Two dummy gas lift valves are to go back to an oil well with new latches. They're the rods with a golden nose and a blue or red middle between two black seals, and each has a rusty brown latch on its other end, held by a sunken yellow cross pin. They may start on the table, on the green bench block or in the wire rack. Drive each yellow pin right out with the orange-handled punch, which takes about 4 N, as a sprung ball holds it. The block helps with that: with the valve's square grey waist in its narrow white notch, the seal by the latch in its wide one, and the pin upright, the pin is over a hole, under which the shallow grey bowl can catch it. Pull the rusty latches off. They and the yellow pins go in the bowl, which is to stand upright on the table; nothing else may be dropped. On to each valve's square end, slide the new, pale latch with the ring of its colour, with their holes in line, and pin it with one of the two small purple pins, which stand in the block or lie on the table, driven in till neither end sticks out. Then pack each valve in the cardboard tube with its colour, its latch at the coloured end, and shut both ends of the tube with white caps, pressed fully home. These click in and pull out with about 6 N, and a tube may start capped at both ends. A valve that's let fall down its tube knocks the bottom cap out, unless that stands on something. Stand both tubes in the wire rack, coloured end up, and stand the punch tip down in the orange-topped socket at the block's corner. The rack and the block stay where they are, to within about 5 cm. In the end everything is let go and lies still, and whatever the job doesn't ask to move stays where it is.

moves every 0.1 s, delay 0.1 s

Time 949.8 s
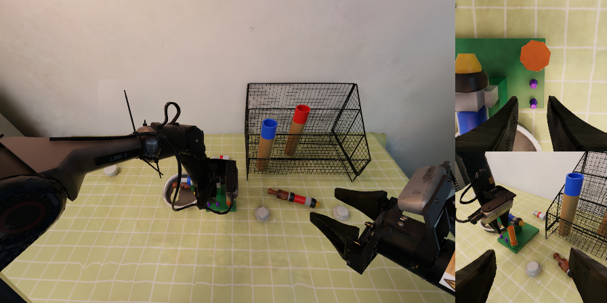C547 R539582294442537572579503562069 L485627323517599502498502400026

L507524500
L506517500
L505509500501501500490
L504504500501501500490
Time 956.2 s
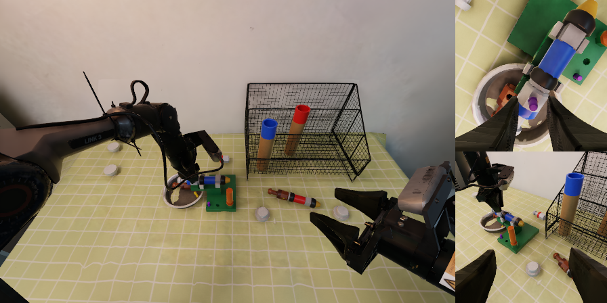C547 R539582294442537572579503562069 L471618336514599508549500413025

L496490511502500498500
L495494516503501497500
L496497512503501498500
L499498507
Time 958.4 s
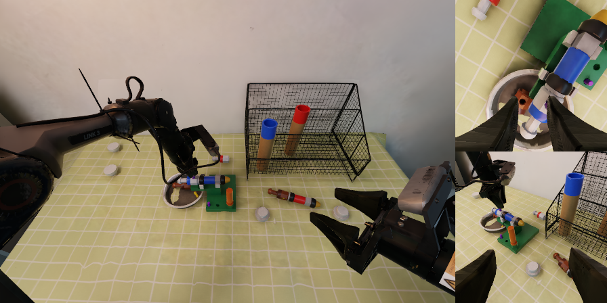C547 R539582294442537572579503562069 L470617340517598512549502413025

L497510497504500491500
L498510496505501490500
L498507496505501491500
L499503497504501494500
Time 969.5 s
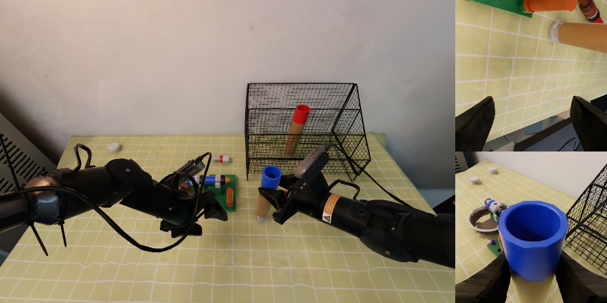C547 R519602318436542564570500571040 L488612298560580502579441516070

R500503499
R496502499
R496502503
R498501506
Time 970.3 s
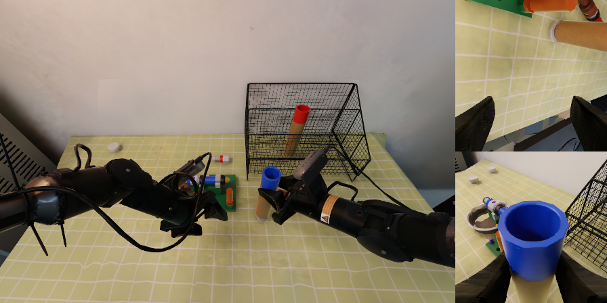C547 R519604319436542564571501571040 L488612298560580502579441516070

R500501496
R499501498
hold
hold
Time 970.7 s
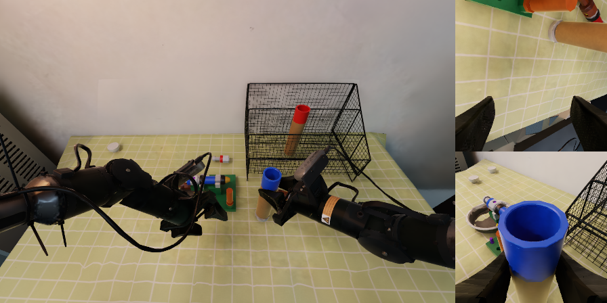C547 R519604318435542564570500571040 L488612298560580502579441516070

hold
hold
R501505500
R503509500
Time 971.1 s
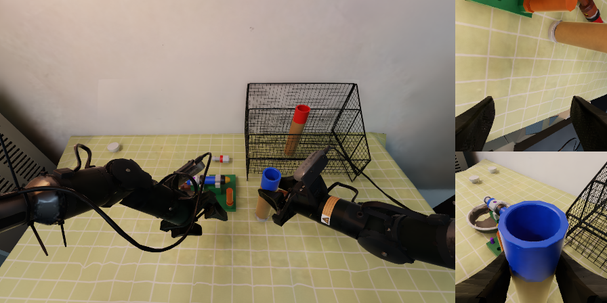C547 R519604318435542564570500571040 L488612298560580502579441516070

R503511500
R503514499
R504514499
R505513498497502497490
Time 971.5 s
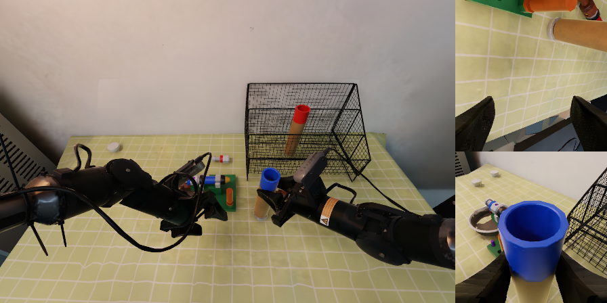C547 R518604318434538564570500572040 L488612298560580502579441516070

R505513498497502497490
R505511498497501497490
R503508499498501497490
R503508498498500497490
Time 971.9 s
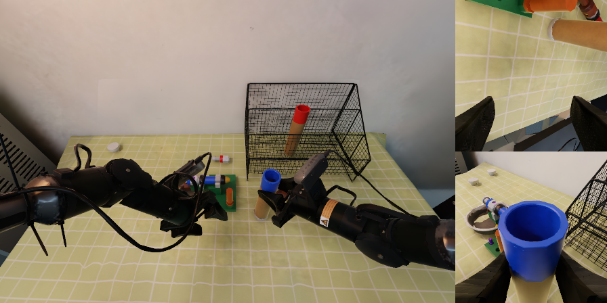C547 R519605318435539565571500571040 L488612298560580502579441516070

R503508498498500497490
R503508499498500498490
R502507498
R502507498
R502507499
R502506499
R502506499
R502506499
R502505499
R502505499
R502505499
R502504499
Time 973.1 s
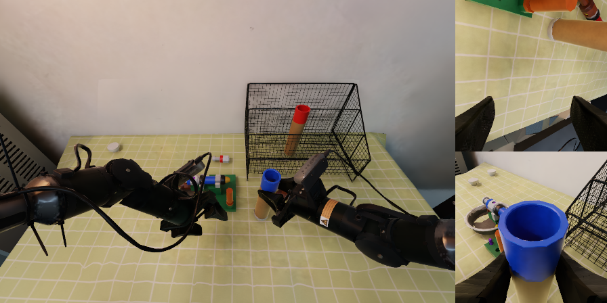C547 R519605318435539565571500571040 L488612298560580502579441516070

R501504499
R501504499
R501504499
R501504499
R501504499
R501504498
R501504499
R501504499
R501504498
R501493498 L498498507505508502500
R501482498 L496497513510515503500
R503474499507498495490 L493496524518526505493
R503464502516495493490 L491497529523534507493
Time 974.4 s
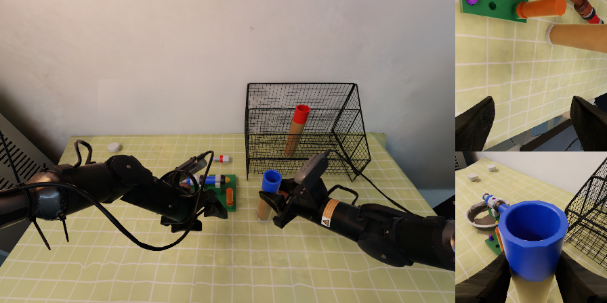C547 R520606317436543564571499571040 L488611301559581503580441504068

R504452505531492488490 L488498533525539509491
R505440507542489486490 L485499533525540510494
R504428506550489484490 L482500534524541510492
R505423505553490485490 L479501534523541511495
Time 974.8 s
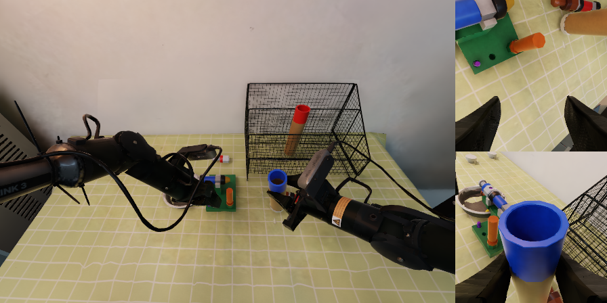C547 R524601317440542568560468573040 L485610312554584503576453455057

R506422502554491483490 L476502534522542511492
R508423501554493483490 L474503533521542512494
R509430499552495481490 L471504533520543512500
R510436498551497480490 L468505533519542512500
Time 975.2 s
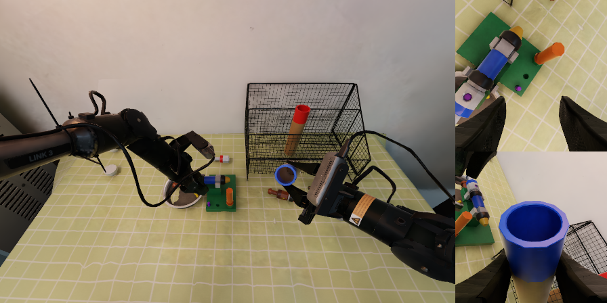C547 R528588318440525576535422552040 L478610323545589502549477416048

R509448498546498480490 L469505529516538511500
R508457498541499481490 L471505524513533510500
R506465499532500487490 L477504517508525508500
R504468500526500492490 L481504513505519506500
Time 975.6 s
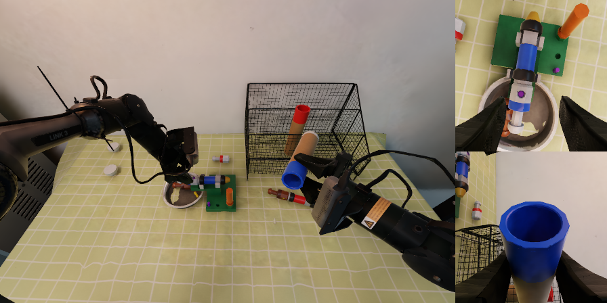C547 R532583318442514580503402519040 L469611333537593503511499401048

R501467500519500499490 L488503507502511504500
R499466500515500504490 L492503503500505502500
R498466501512499507490 L495502500
R497465501510499508490 L496502500
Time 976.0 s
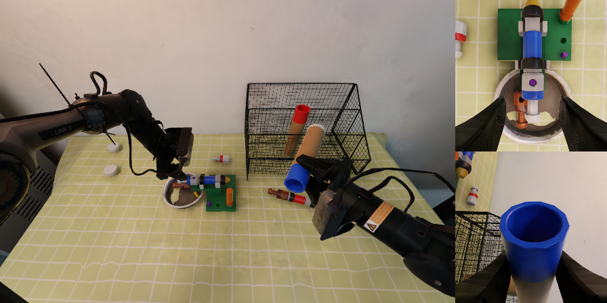C547 R534583318444512582492401509040 L466611336534594503499504400048

R496465500510499509490 L497502500
R495466500510498508490 L497502500
R496468500509499508490 L497502500
R497474500507499506490 L498501500
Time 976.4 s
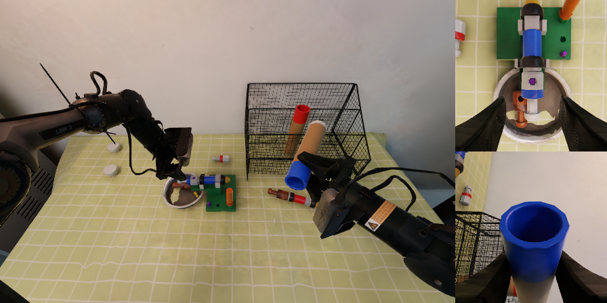C547 R533580318443507582495400505040 L466612336534594502498503400048

R498485499504499504490
R499494500
hold
hold
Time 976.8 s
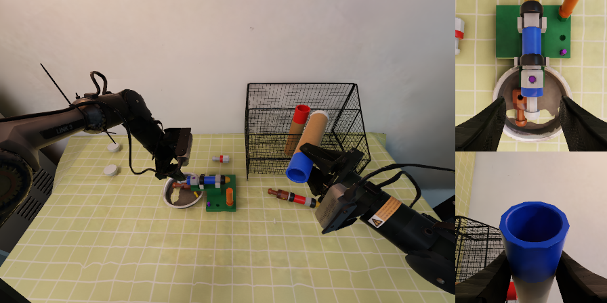C547 R533575318442500582499400500040 L465612336534594501498502400048

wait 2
L506512500
L511524501
L513531502
L515533501
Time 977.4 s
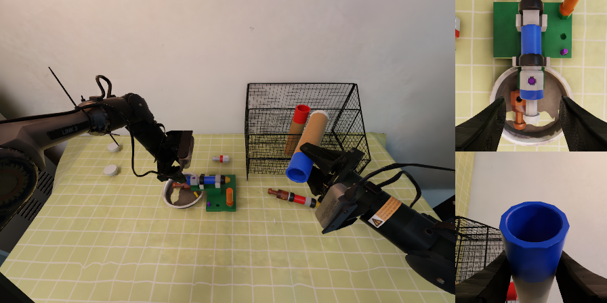C547 R533575318442500582500400500040 L466616336533594501499501400048

L513526500
L510520500
L507511500501500499486
L505506499501500499486
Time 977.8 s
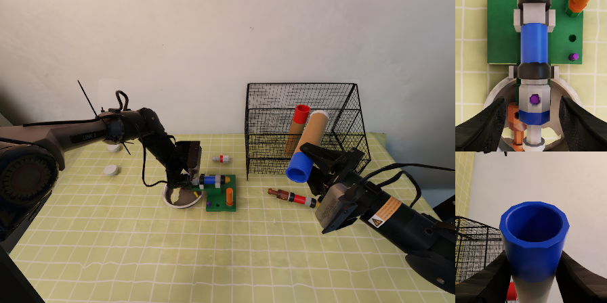C547 R533575318442500582500400500040 L469624336533594501499501400045

L504503499500500499493
L504502498
L504502498
L504501498
L503501499500500499465
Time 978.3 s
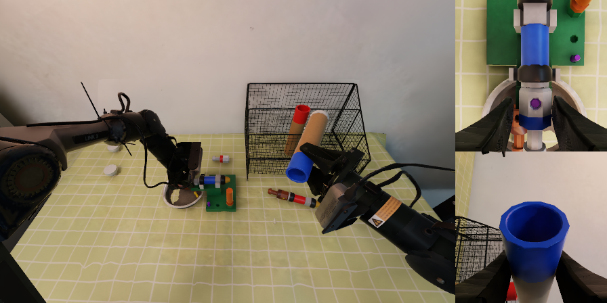C547 R533575318442500582500400500040 L470624336533594501499502400035

L502501499500500499465
L501501500501500500475
L500501500500500500474
L500501500500500500474
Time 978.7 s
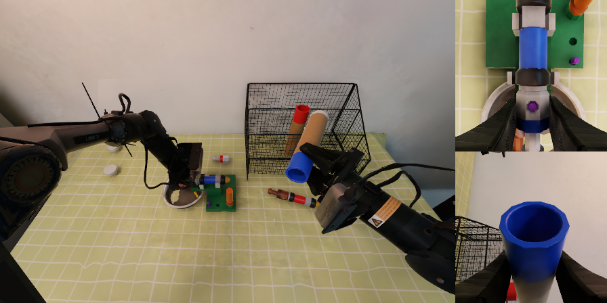C547 R533575318442500582500400500040 L470625336534594501499502400026

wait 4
L499490500500500500508
L497481500
L498476501
L498472501
L509465495501496497500
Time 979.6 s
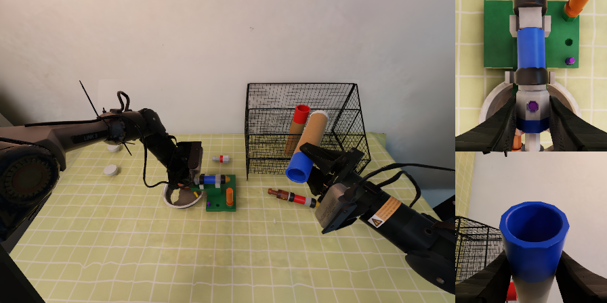C547 R533575318442500582500400500040 L470623335534594500498500400027

L520459488501493493500
L534447478500488488500
L543439468498484483500
L546434461496482480500
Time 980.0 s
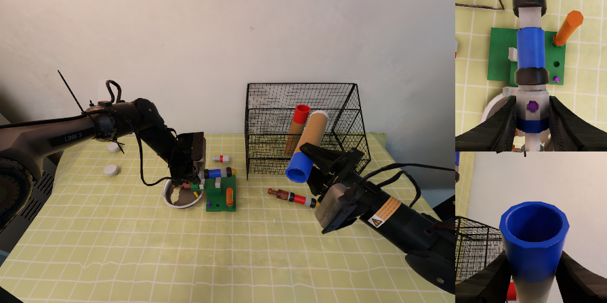C547 R533575318442500582500400500040 L477611331540591503507500400027

L545433458495481478500
L542434454492481477500
L541435451490482476500
L539438447485481475500
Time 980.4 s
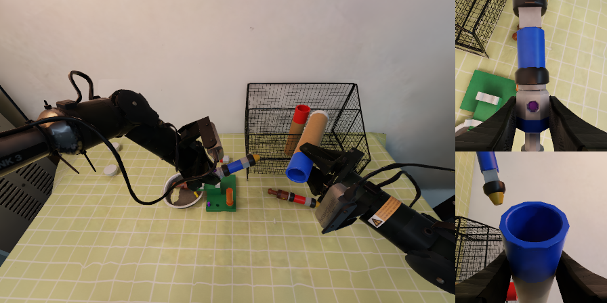C547 R533575318442500582500400500040 L491592316558581506525489404027

L537440444481481474500
L534448442473480474500
L532455440467480474500
L528470446461481478500
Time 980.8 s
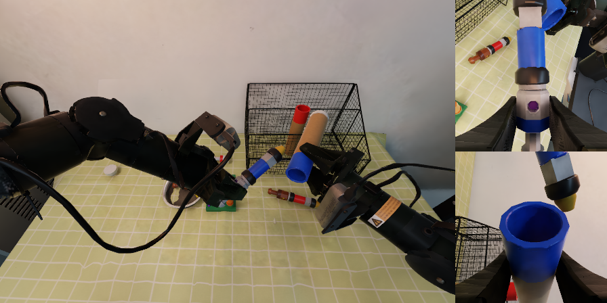C547 R533575318442500582500400500040 L504577296576565502538458418027

L525482453457482482500
L520495466460485488500
L516502475464487493500
L511502484475490496500
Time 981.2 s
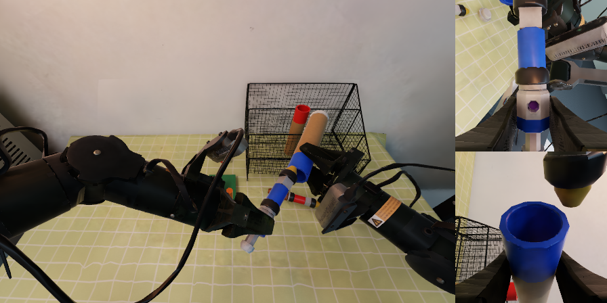C547 R533575318442500582500400500040 L511575280585551491542421455027

L509501490482493497500
L506498497490496498500
L503495500496498498500
L502493502
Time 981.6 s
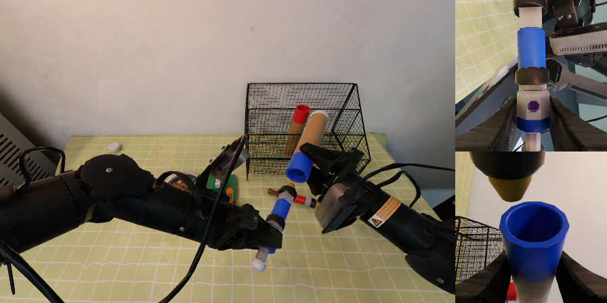C547 R533575318442500582500400500040 L514577276587548488545414475027

L502493501
L502493501
L502493502
L501493502
L501494502
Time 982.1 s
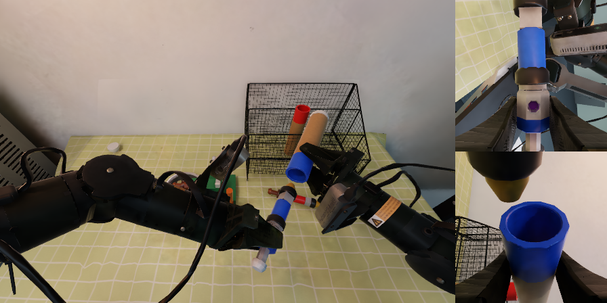C547 R533575318442500582500400500040 L514577276587548488544414476027

L501495501
L501496501
L500497501
L500498500
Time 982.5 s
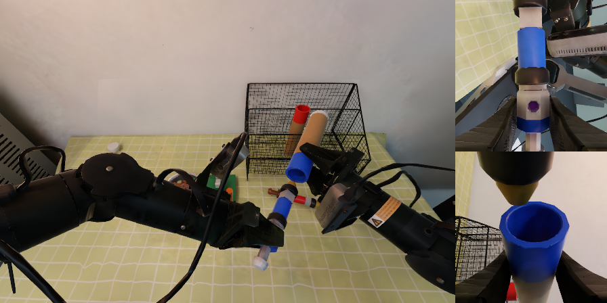C547 R533575318442500582500400500040 L514576276587547488544413476027

hold
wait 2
L501498500503499498500
L502497500505499497500
L502498500505499497500
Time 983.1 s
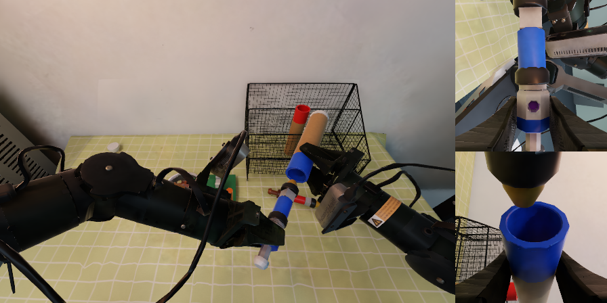C547 R533575318442500582500400500040 L515575277588546489542413475027

L500501499503500499500
L499503498
L499503497
L499503497
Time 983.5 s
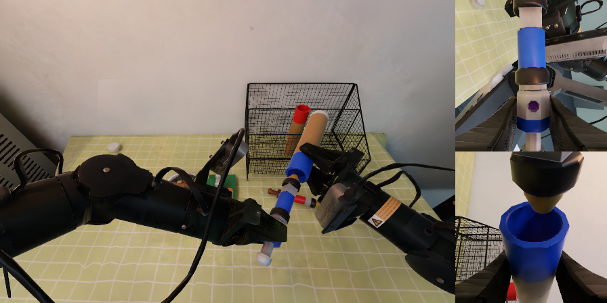C547 R533575318442500582500400500040 L515574277589545491541413474027

L499503498
L499502499
hold
hold
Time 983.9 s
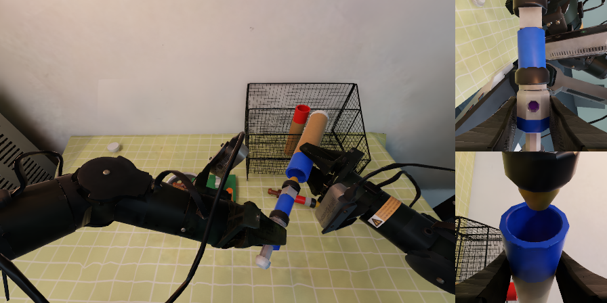C547 R533575318442500582500400500040 L515575277589545491541413473027

hold
L501502500
L501503501
L501503501
L501502501
L501502501
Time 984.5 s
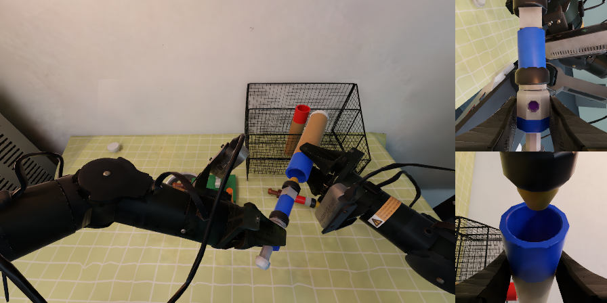C547 R533575318442500582500400500040 L515575277589545491541413472027

L501502501
L501501501
hold
hold
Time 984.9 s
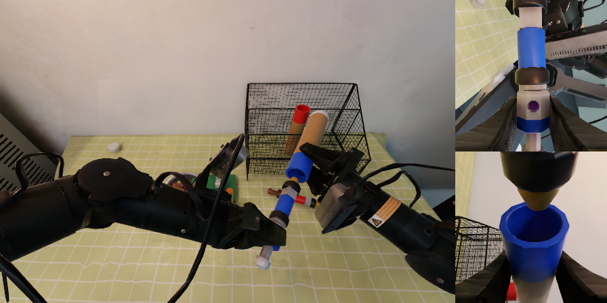C547 R533575318442500582500400500040 L515575277589545491541413472027

hold
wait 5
L502499505
L504499510
L507498514
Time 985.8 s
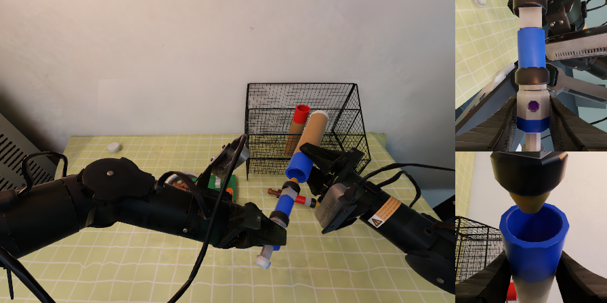C547 R533575318442500582500400500040 L515576277588546491542413473027

L508496514
L508496514
L507496513
L507496513
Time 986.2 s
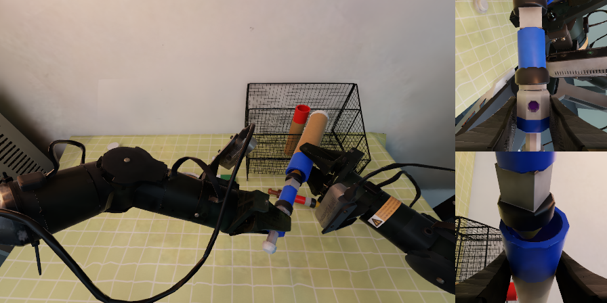C547 R533575318442500582500400500040 L518576282588546491542413474027

L507497513
L505498510
L502498504
L500497501
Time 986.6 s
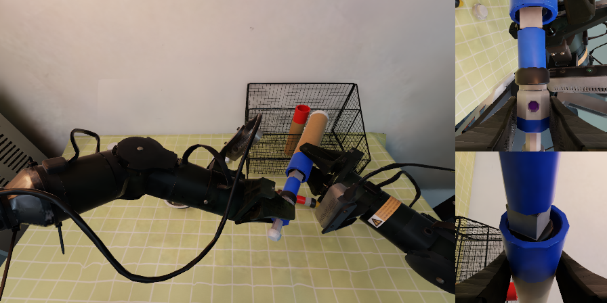C547 R533575318442500582500400500040 L520576286588546491542413474027

L500497500
L500498500
L499498499
L499498499
L500498499
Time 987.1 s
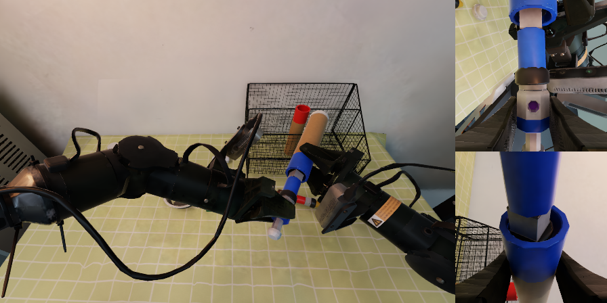C547 R533575318442500582500400500040 L520576286589546491542413473027

hold
hold
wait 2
L502500504
L504500508501500499500
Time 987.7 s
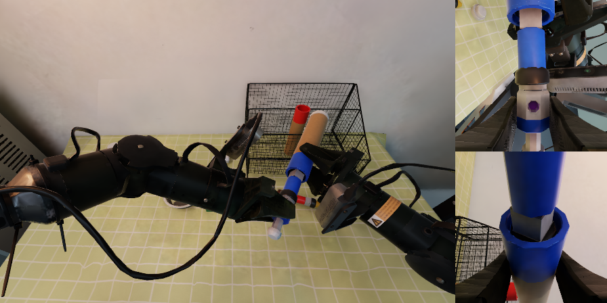C547 R533575318442500582500400500040 L520576286589545490541413473027

L506500513
L508501517
L509501518
L510501518
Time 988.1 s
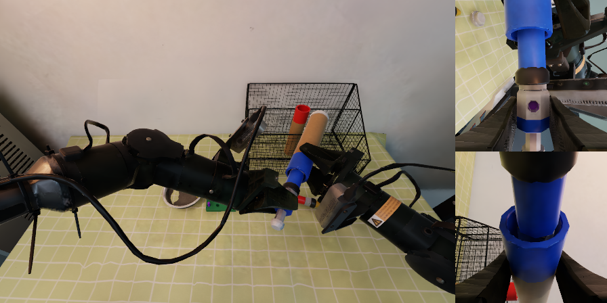C547 R533575318442500582500400500040 L523575290589545491541413471027

L510501518
L510501518
L509501517
L508501517
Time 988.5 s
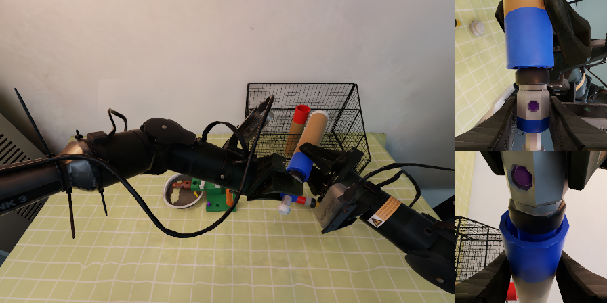C547 R533575318442500582500400500040 L526575296589544491540413472027

L505501511
L502501506
hold
hold
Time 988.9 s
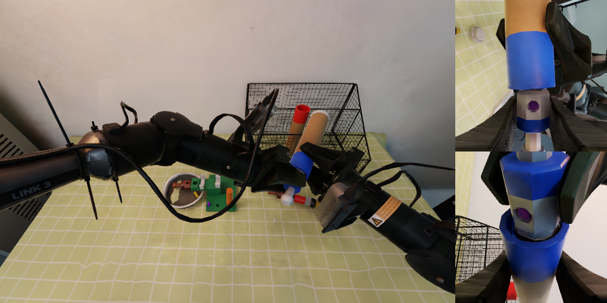C547 R533575318443500582500400500040 L528575299589544491540413472027

hold
hold
hold
hold
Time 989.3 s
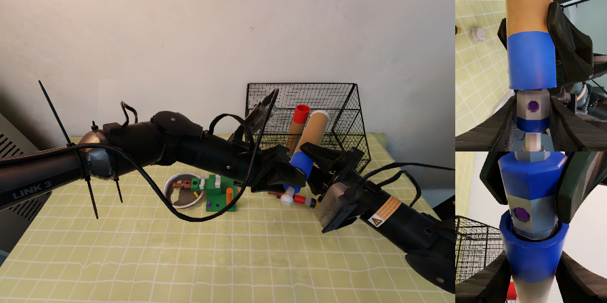C547 R533575318443500582500400500040 L528575299589544491540413472027

hold
hold
L500500500500500501514
L500500500500500501513
L486494501501500501507
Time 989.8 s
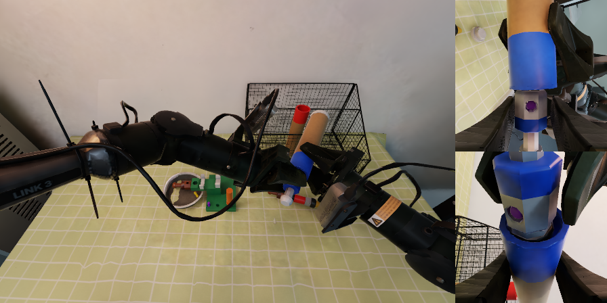C547 R533575318442500582500400500040 L528575300589545491541413472036

L472490501
L458492513513502506500
L452498522524505512500
L448514536532509521508
